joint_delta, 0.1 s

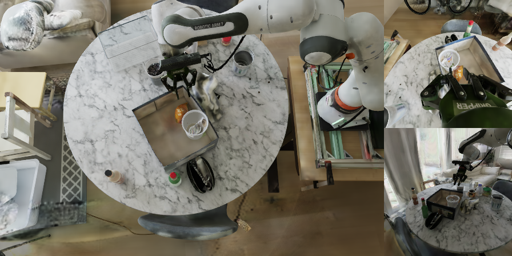R joints -10 41 -3 -74 36 91 57, 666 13 217, -20 63 -75, 97 21 -8, 40. Camera 633 463 1232, 0 -30 -95, -100 0 0

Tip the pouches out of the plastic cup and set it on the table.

R502494506458544550544501
